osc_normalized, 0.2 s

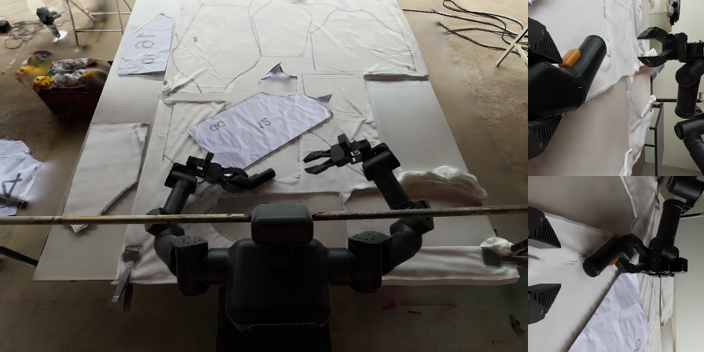R 497 -153 81, -1 87 -50, 100 1 1, 43. L 446 121 18, -20 -93 -30, -98 20 0, 61. Camera -194 37 1166, 51 0 -86, -1 -100 0

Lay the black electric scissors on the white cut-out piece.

[0.000, 0.000, 0.000, 0.000, 0.000, 0.000, 0.18, -0.002, 0.023, 0.181, 0.007, 0.010, 0.007, 0.62]
